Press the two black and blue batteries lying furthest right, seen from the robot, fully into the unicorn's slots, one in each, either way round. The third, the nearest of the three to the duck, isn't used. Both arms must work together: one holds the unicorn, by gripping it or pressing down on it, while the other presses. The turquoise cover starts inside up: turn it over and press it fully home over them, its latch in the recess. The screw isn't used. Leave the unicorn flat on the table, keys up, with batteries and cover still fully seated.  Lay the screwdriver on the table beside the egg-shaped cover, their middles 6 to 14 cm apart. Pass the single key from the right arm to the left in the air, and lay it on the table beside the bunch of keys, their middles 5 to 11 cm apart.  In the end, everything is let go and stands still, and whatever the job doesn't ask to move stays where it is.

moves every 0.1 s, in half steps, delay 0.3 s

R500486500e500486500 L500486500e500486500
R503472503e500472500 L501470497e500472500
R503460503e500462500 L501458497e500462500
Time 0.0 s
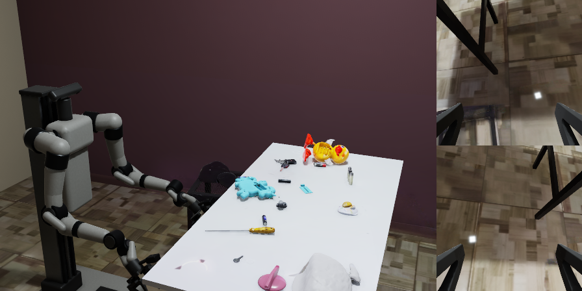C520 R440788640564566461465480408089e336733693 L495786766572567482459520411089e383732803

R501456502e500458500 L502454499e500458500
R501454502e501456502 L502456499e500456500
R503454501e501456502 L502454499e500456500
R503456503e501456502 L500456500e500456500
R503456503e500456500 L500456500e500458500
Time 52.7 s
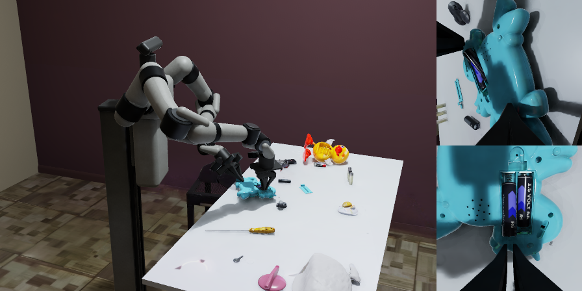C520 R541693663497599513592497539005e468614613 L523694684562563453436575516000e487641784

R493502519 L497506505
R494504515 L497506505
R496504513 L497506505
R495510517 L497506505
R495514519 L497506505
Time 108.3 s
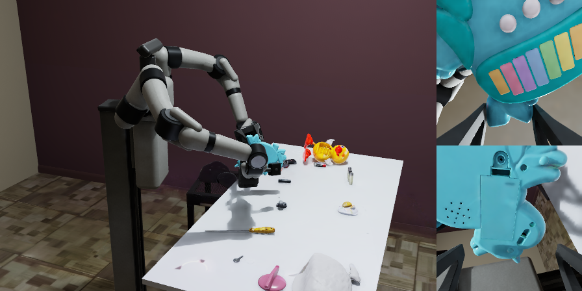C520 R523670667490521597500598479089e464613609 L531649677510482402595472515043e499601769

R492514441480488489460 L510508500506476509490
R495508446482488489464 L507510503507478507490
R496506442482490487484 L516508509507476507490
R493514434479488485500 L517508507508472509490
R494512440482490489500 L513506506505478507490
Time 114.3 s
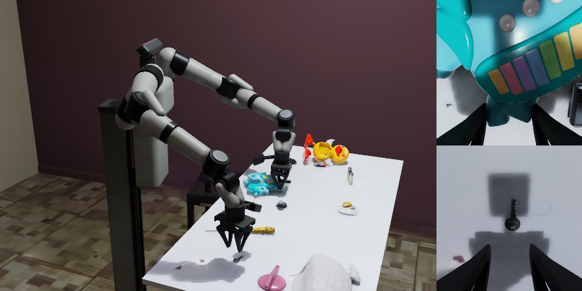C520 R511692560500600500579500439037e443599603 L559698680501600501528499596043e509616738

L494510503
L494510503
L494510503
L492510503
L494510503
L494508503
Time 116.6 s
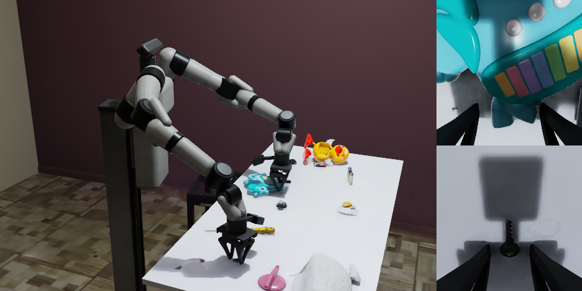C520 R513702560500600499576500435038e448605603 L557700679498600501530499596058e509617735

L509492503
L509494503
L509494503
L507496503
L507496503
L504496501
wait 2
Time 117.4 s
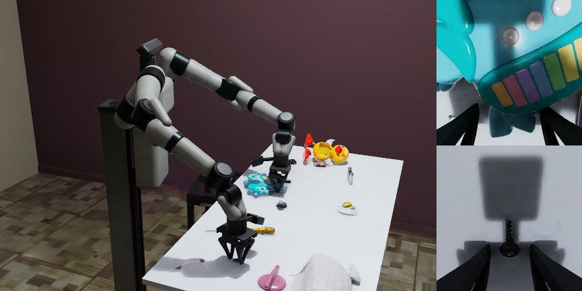C520 R513702560500600499576500435038e448605603 L557700680498600501530499595058e509618736

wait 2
R500504500 L502482498
R498506500 L506464497
R498506500 L493446497494500501467
R498506500 L477438496488500502467
R498508500 L481450505492500501481
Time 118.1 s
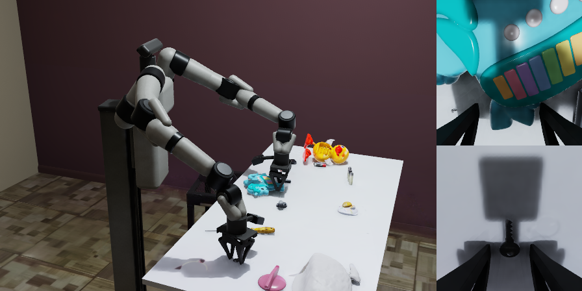C520 R513702560500600499576500435038e448605603 L557698679498600501529500596058e509616737

R498508500 L470462505486500500500
R498508500 L451472498478500502500
R500506500 L444478495478500504500
R500504500 L453476500478498504500
R500504500 L448472495476500504500
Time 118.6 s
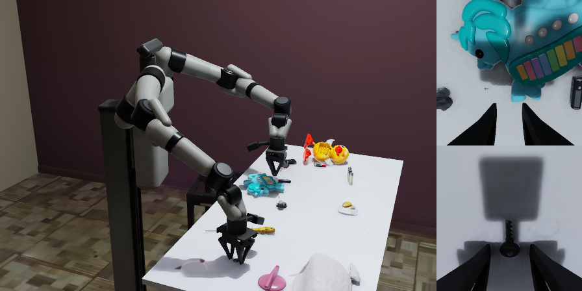C520 R513702560500600499576500435038e448605603 L550684676496599488529513595024e508608747

R500504500 L451476496478500504500
R500504498 L472490501488498502500
R500504500 L478494502490500502500
R500504500 L473492496488500502500
R500504500 L471492497488500502500
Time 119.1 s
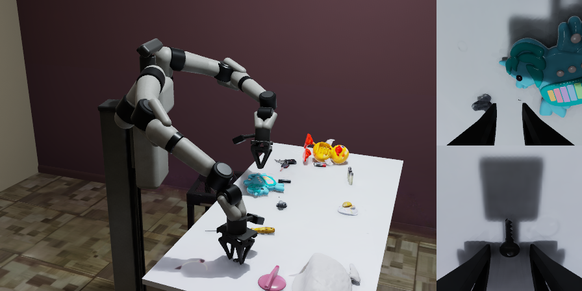C520 R513702560500600500576500435038e448605603 L537676673494594467529533590024e505604763

R500504500 L478498502492500503500
R500504500 L484500503494500503500
R500504500 L486502500494500501500
R500504500 L484500499494500501500
R500504500 L484502501494500501500
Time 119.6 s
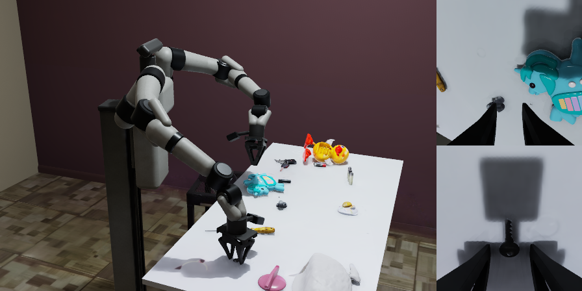C520 R513702560500600500576500435038e448605603 L532673672492591459528541587024e503603767

R500504500 L486502502494500503500
R500504500 L490504502
R500504500 L492508501
R500504500 L494508501
R500504500 L494510503
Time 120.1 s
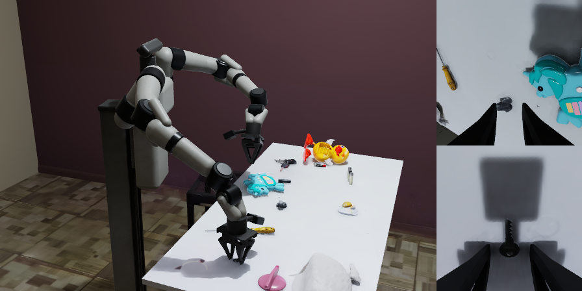C520 R513702560500600500576500435038e448605603 L529671671492589454528546584024e502603770

R500504500 L496510503
R500504500 L496510503
R500504500 L496506503
R500504500 L498506502
R500504500 L500504500e501512504
R500504500
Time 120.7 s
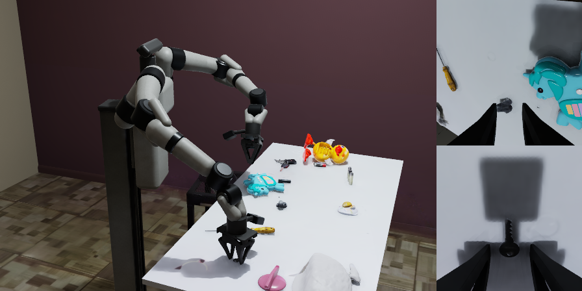C520 R513702560500600500576500435038e448605603 L529671671492589454528546584024e502603770

R500504500
R500504500
R500504500
R500504500
R500504500
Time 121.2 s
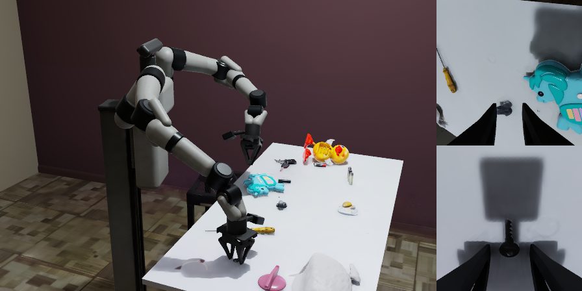C520 R513702560500600500576500435038e448605603 L528672671491588454527547584024e502604770

R500504500
R500504500
R500504500500500500473
R500504500500500500473
R498506502500498500486
R498500500500500500494
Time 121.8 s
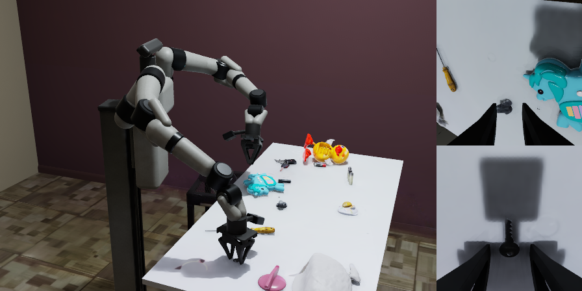C520 R513702560500600500576500435032e448605603 L528671671491588454527547584024e502604770

R498498500500500500494
R496498501500500500494
R496480501500500502504 L500502500496502503500
R498462502 L500502500493502505500
R500442514507504503500 L502502500489500508500
R506426521513510502500 L504502501489500508500
R509442539523514502500 L504502501489500508500
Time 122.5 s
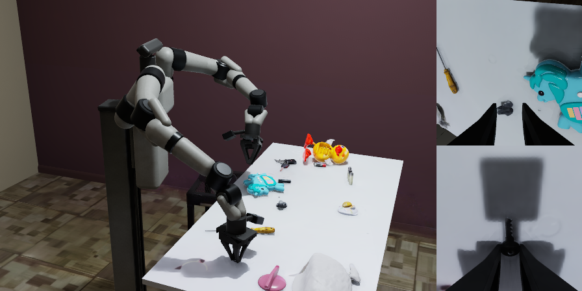C520 R512701561499600500577501436018e447604603 L528671671490588453528548583024e502605771

R509466553529516505500 L504502499489502508500
R504480562532516509500 L504502499491502508500
R509480565534516508500 L502502498491500508500
R511476565534518506500 L499500496489502508500
R508478561532518507500 L499500496487502508500
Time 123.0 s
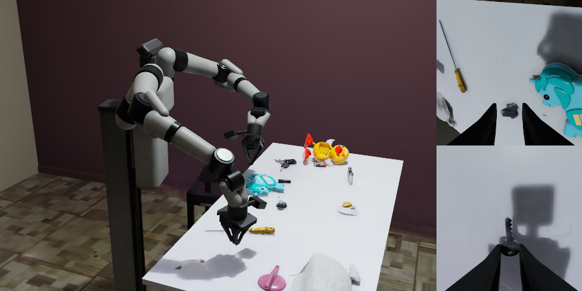C520 R512692571495598519569517430018e446600604 L528671671484583446526556579024e503608772

R506478562532518509500 L504502497489500508500
R511476565534516508500 L499502496490502510500
R509480563534516508500 L501502496490502510500
R506482562534518508500 L501500494489502508500
R507480564534518508500 L496498490489504508500
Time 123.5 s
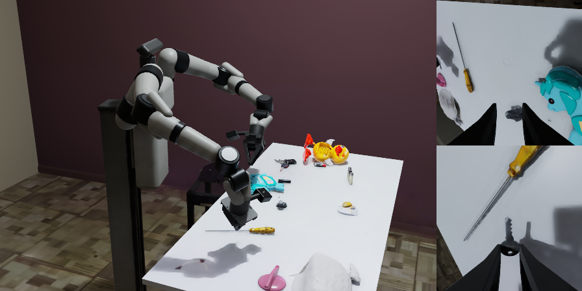C520 R513688588493588548556543429018e448601604 L529671671478577440523564573024e503611772

R506478562534518508500 L499498492489502508500
R507478564534516508500 L499500494489502508500
R507480564534516508500 L497502494487502508500
R507480568534516506500 L499500492487502508500
R507478566534516506500 L497500492490502510500
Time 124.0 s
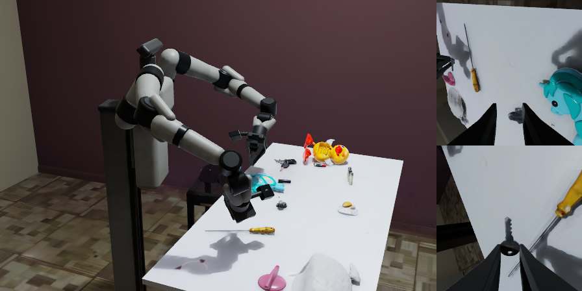C520 R514685603497569572540567438018e450603604 L529671672473570434519571568024e503615772

R506480562532516509500 L499498492490502510500
R506482558532516509500 L499496492487502508500
R506482560532516509500 L499498492487502508500
R504482560532516509500 L497502494490504510500
R502484559532518509500e485520492 L499500494490504510500
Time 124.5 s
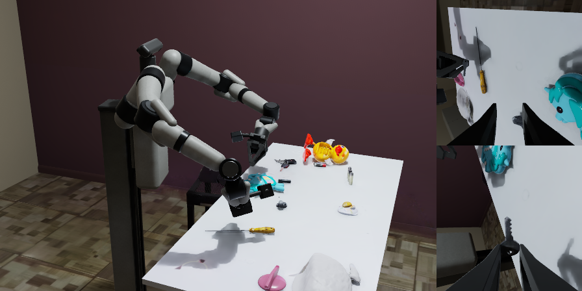C520 R516681621505543590527586457018e450606603 L529671671468563429515577561024e504619771

R502486557530518509500e484522491 L499498492489502508500
R501488555532516511500 L499498492489502508500
R503484556532516511500 L497498492487502508500
R504484560532516509500 L499498492487502508500
R502484560532516509500 L497500494490502510500
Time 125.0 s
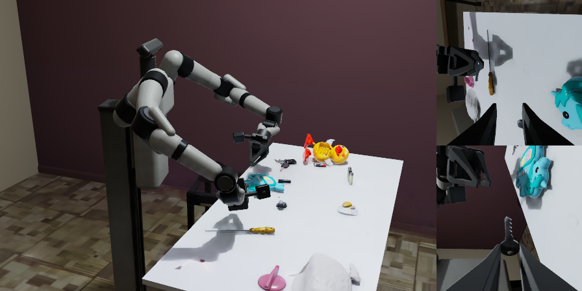C520 R518678637517516597515597482018e448611602 L530671671462554425511583555024e504624770

R505484556530516507500 L499500494490502510500
R505484556530516507500 L499496492487502508500
R505484552530516507500 L499498492489502508500
R503486544525512506500 L497500492491502508500
R504488536519510505500 L499498494493502505500
